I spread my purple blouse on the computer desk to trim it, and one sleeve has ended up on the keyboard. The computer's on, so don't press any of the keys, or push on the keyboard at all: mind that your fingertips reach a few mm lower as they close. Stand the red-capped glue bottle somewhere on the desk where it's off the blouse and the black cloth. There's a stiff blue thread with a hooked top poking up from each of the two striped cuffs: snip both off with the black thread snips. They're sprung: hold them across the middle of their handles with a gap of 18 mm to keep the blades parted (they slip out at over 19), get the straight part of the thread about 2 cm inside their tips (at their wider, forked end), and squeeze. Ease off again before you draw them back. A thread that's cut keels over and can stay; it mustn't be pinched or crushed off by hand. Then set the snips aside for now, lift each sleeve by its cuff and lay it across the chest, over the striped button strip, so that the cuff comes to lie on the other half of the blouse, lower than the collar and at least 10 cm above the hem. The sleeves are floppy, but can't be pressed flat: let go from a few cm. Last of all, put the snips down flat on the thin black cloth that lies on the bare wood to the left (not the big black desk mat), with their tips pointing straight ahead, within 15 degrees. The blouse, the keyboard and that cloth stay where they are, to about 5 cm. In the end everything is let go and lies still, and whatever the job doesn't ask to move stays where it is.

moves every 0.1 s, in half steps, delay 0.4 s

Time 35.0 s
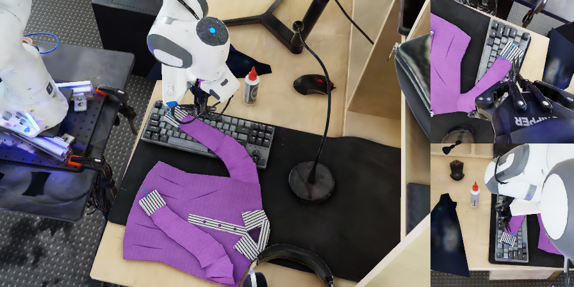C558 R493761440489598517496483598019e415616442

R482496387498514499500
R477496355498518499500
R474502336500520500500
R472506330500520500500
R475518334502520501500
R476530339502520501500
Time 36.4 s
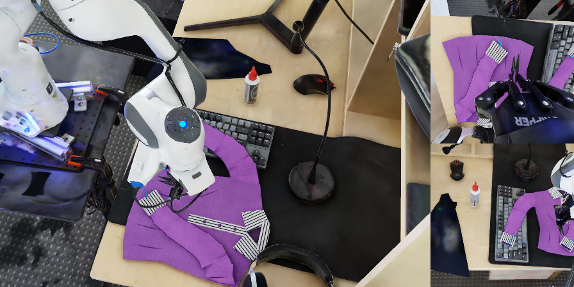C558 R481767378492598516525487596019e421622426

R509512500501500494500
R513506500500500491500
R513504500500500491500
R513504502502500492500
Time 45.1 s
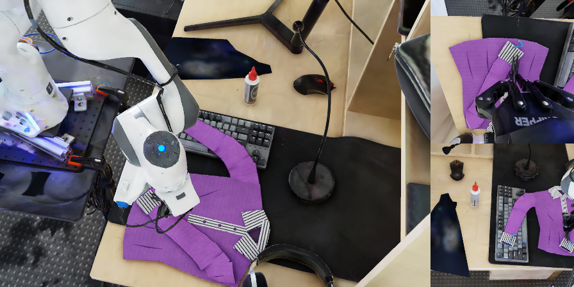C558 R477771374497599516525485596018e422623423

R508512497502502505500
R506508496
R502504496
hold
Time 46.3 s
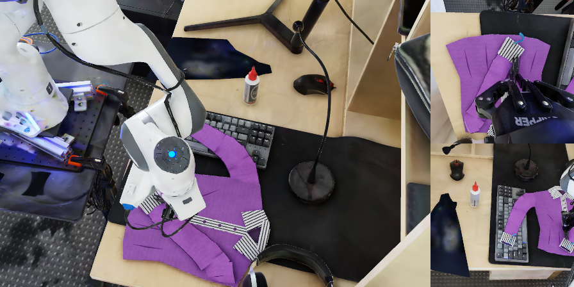C558 R479774374494598518527485595018e425625422

R489496504490498511500
R482498505482496522500
R478498509475494532500
R480500514471492537500
R487500514479494525500
R493504505486498515500
R493506496493500505500
R489508490
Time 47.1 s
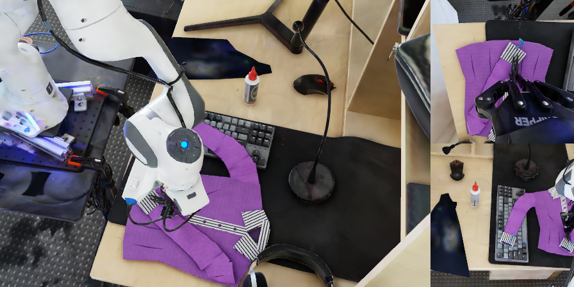C558 R475773374480598508525498597018e426625425

R491508491
R495508496
R498508499
R501508503
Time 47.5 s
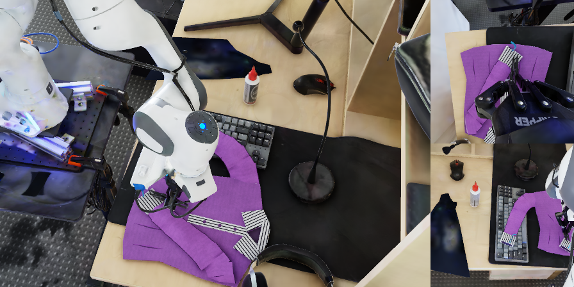C558 R475773375475597502524504597018e427625428

R504506502
R504504500
R504502497
R504500495
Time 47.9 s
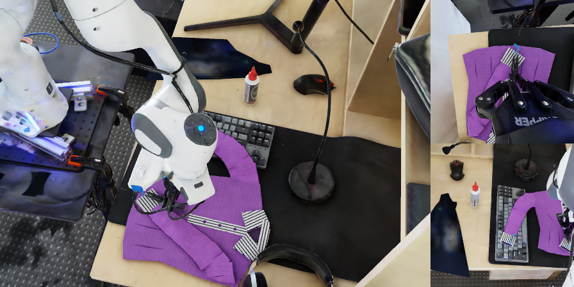C558 R474773375474596502524505597018e428625428

R504500497
hold
hold
hold
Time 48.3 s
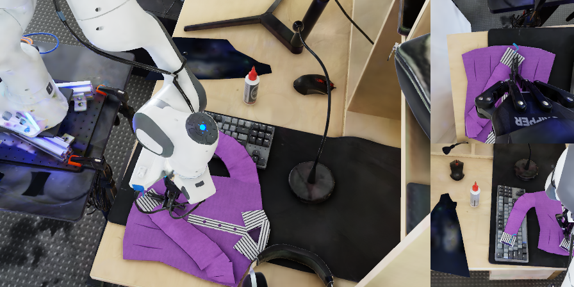C558 R474774375473596501524505597018e428626429

hold
R498502504
R496502505
R488502505
R483500507
R486500506
R483496507
R481494506
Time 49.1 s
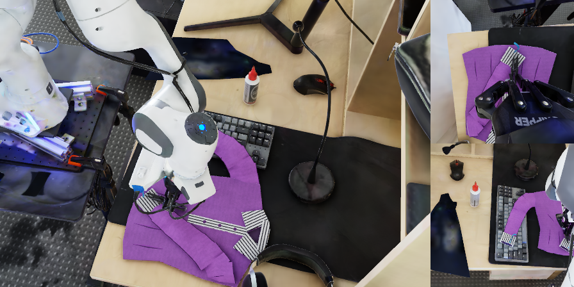C558 R474774375474597501524506597018e428626429

R481492506
R480490508
R478486509
R480484508
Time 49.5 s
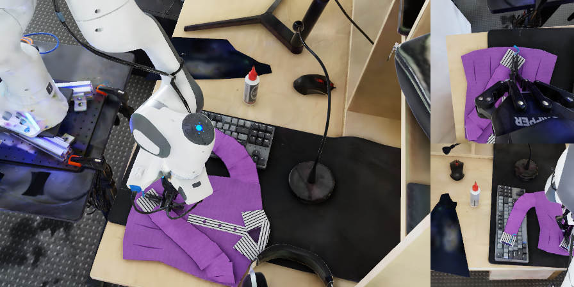C558 R472775375474596501524506597018e428626429

R485484508
R488484507
R492486507
R493486505
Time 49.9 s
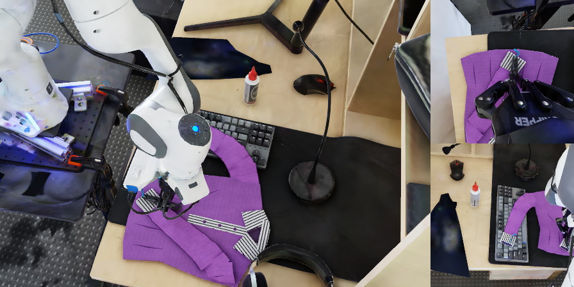C558 R470776376474596501525506597018e428625429

R493486505
R494486504
R496488503
R497492501
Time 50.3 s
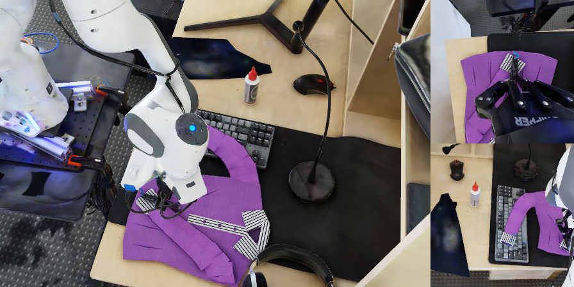C558 R470776376474596501525505597018e427625429

hold
hold
hold
hold
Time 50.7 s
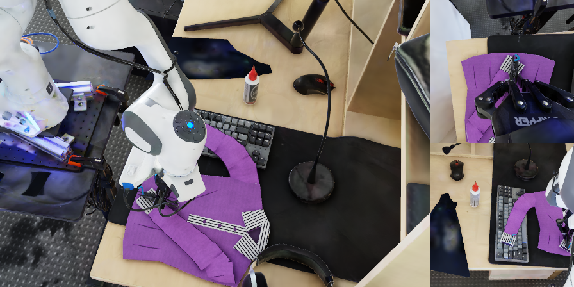C558 R469774377474597501524505597018e426624429

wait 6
R501502498501500503495
R501502498501500503495
R501502498501500503495
hold
hold
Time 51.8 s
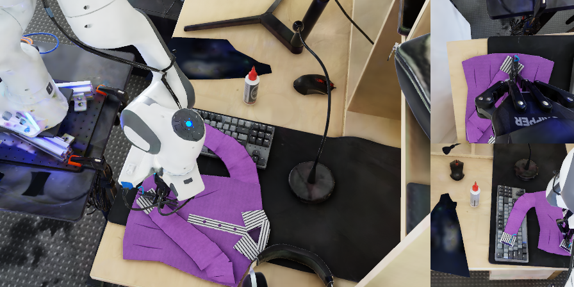C558 R469774377475597501524505597018e425623429

hold
hold
hold
hold
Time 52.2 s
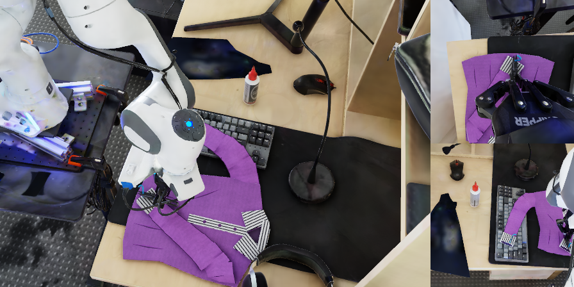C558 R469774377474597501524505597016e425623429

hold
hold
hold
R501500498498500499504
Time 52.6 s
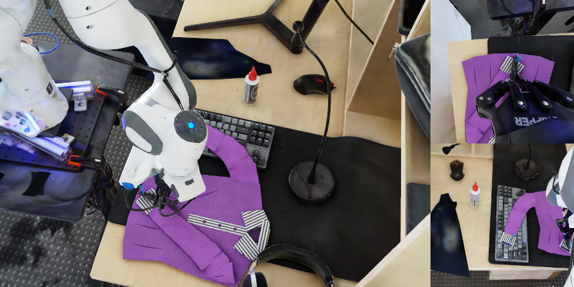C558 R469774377473596502524505597016e426624429

hold
hold
hold
hold
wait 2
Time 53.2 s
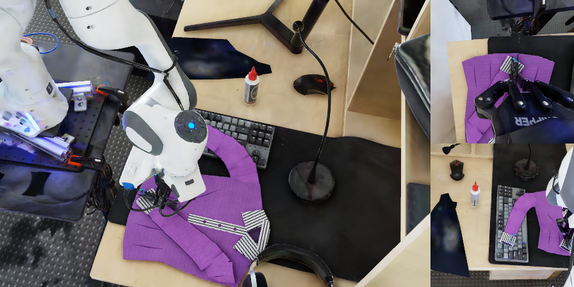C558 R469774377473596502524505597020e426624429

hold
hold
hold
hold
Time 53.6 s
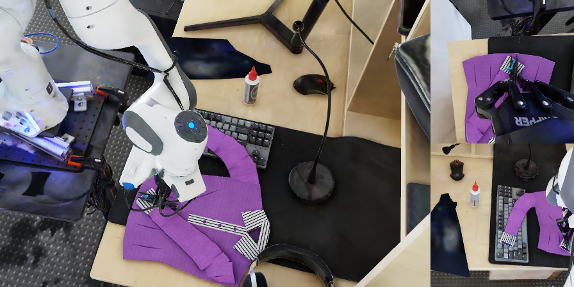C558 R469774377473596501524505597020e426624429

hold
hold
hold
hold
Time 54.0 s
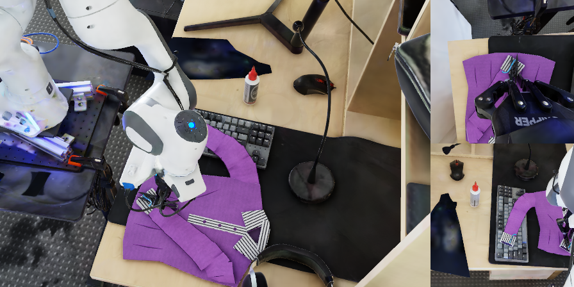C558 R469774376473596501524505597020e426624429

hold
hold
R499502502507502490508
R500502500515502478508
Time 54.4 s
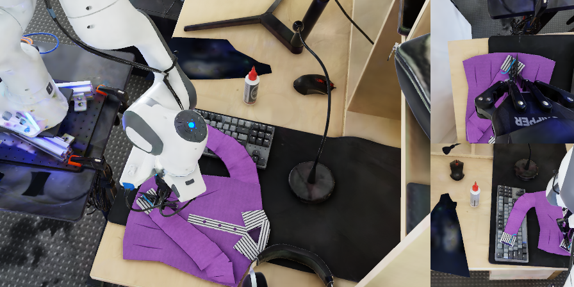C558 R469774376473596501524506597020e426624429

R499506502519502474506
R497506501521502470500
R499504506516502477500
R501504512512500484500
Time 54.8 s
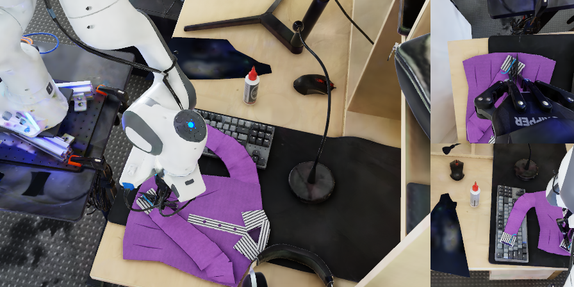C558 R469774376476597502525505597028e425624428

R505498516508498488500
R512494517506498492500
R511492514506498492500
R509492513506498492500
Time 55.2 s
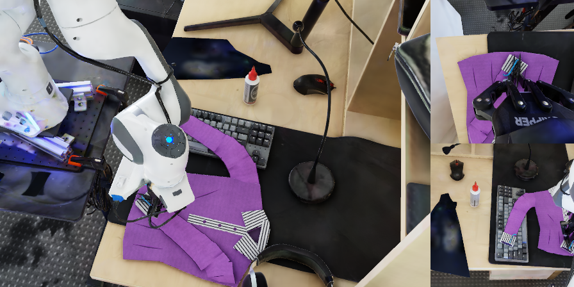C558 R467777374485598508527496596027e424624425

R507492512506500492500
R507492512505500494500
R505490509505500494500
R504490506
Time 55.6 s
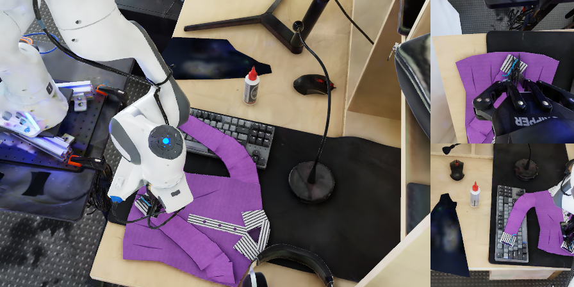C558 R468778375485599508526496597027e424624425

R500492504
R498496504
hold
hold
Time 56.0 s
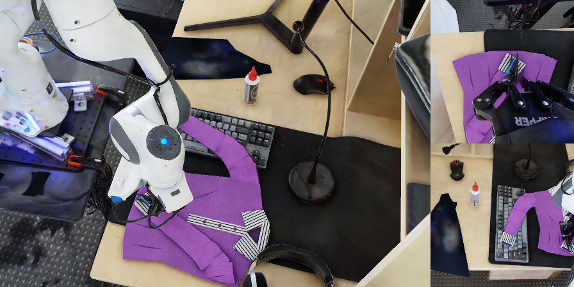C558 R469777376488599510526493596027e423623424

hold
hold
hold
hold
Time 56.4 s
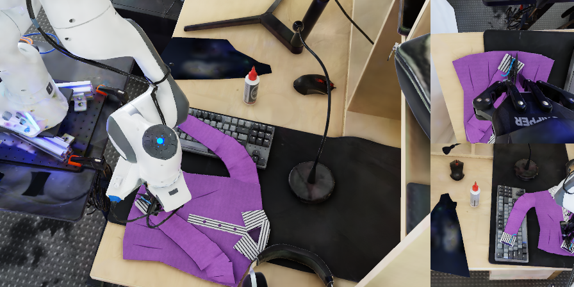C558 R469776376489599511526492596027e422623424

hold
hold
R502500496
R504498493
R504502491
R504504491
R504504491
R504504491
R504504491
R504504491
R504504491
R503506490
R502506492
R500504496
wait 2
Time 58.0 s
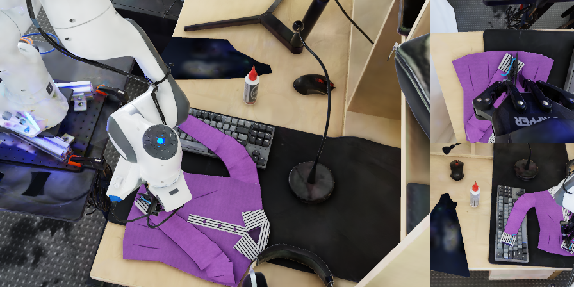C558 R469776376489599511526492596027e422623424

hold
hold
hold
hold
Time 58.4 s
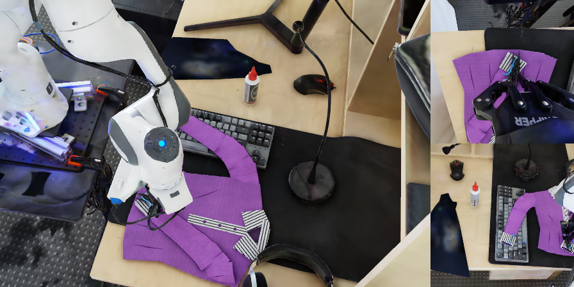C558 R469777375489599511526492596027e423624424

hold
hold
hold
R499498502500500500490
R500496500500500500490
R500498500500500500493
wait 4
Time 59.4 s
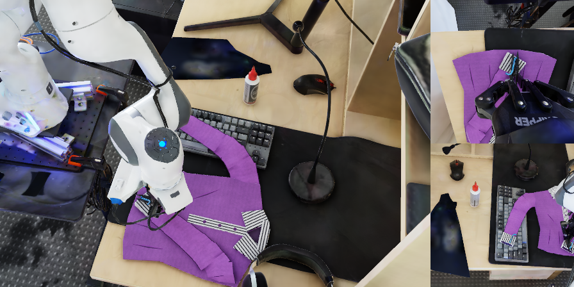C558 R469777375489599511526492596018e423624424

hold
R510494498
R520488496
R535482493
R547480490
R545460491
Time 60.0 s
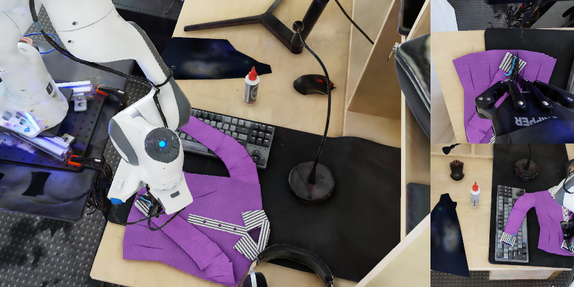C558 R469777375489599511526492596018e423624424

R540446491
R525454494
R512468495
R499484497
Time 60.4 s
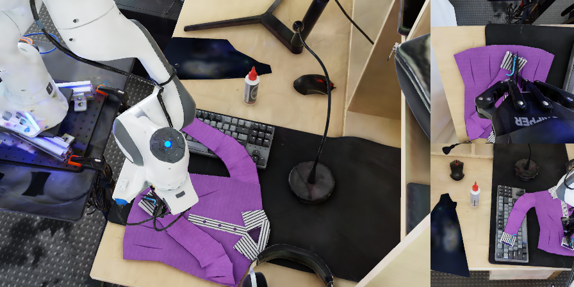C558 R474774374489599512524491597018e423623424

R495496497496502505500
R492500498495502506500
R493500496496502505500
R496500500
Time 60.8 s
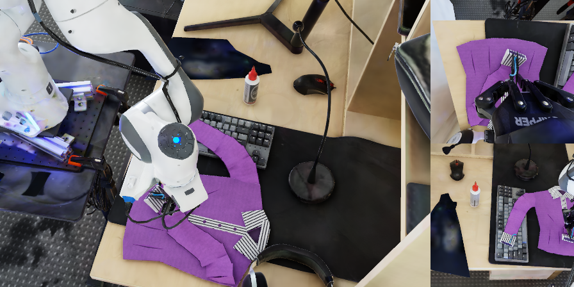C558 R478768374491599513525490596018e422622425

hold
hold
hold
hold
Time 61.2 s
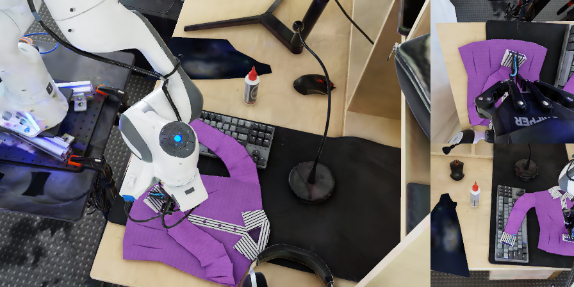C558 R478768373489599512525491596018e422622425

hold
R485510495493512492500
R475518492486522487500
R475518492487522485500
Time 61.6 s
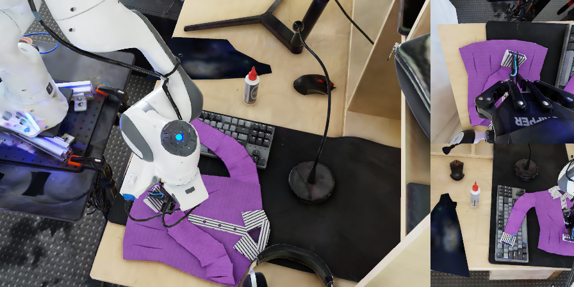C558 R478768373489599511526492596018e422622425

R475516497487522485500
R480512499488522483500
R486510497488522483500
R486508497490522484500
R492504498493516488500
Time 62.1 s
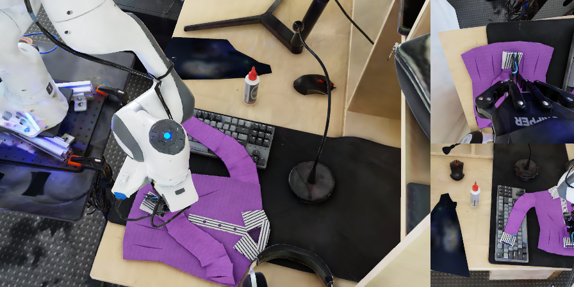C558 R473771372493600506534497594018e421622425

R494504499494512490500
R496506498495508491500
R495510497495508491500
R496512498496508494500
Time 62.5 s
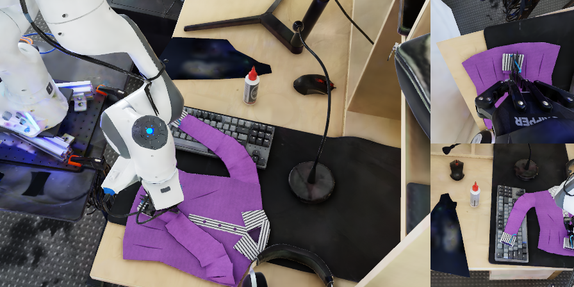C558 R471773371498600501542499591018e420621426

R498508499496504494500
R503506499498504495500
R505504498498502495500
R506504496
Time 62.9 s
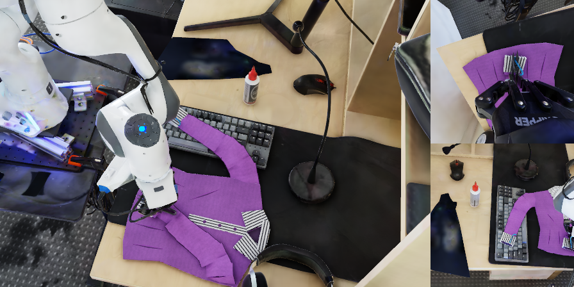C558 R469774371500600500545500589018e419621426

R508504497
R508504497
R505504498
R504504497
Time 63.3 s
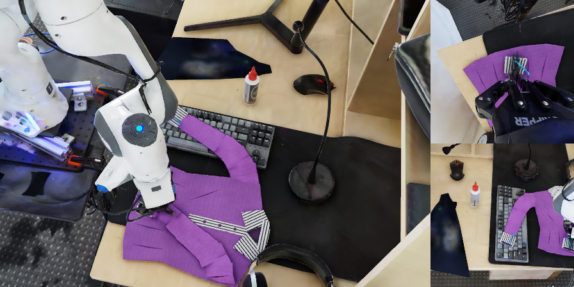C558 R468775371500600499546500589018e419621426

R502504496
R500504496
R500502496
R499502497
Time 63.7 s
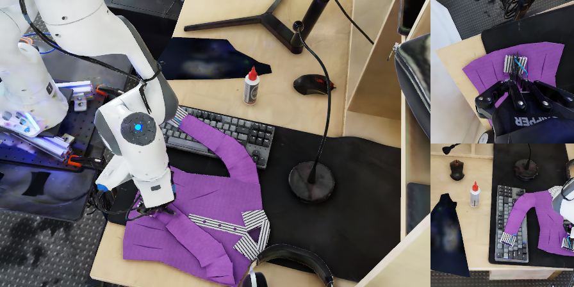C558 R469775372502600499547500588018e419621426

hold
hold
hold
hold
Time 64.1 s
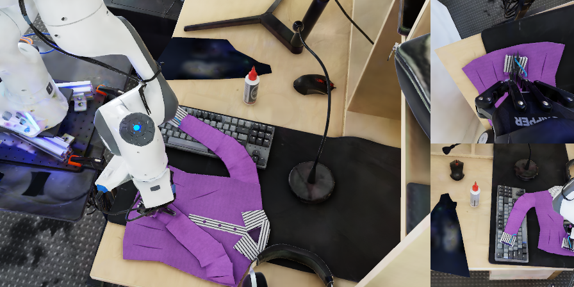C558 R469775371503600499546500589018e419621425

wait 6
R512502493
R524502487
R521502488
R524502487
R523502489
R522500491
R516500495
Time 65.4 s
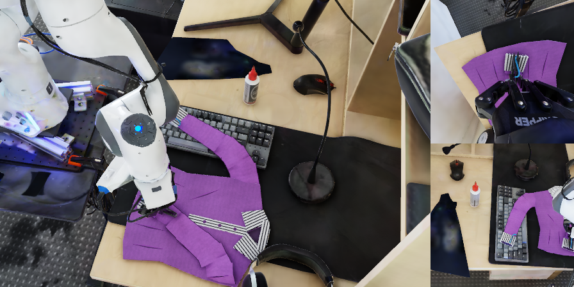C558 R471775370503600498546500589018e420622425

R515500496
R514500498505504503500
R517498497505504503500
R518498495505504503500
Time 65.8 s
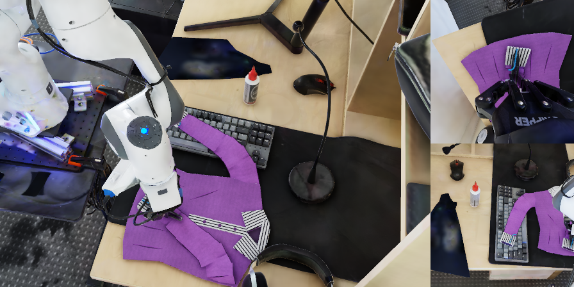C558 R474775368503600497545501589018e422623424

R514498498504504502500
R508498502504504502500
R503500504504504502500
R502498505505504503500
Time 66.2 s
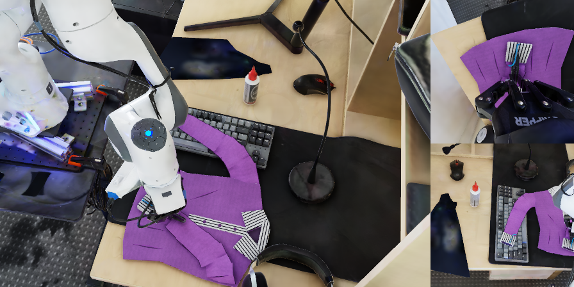C558 R476776367503600497545501589018e423624424

R500498504505506503500
R502496505504506502500
R500496504
hold
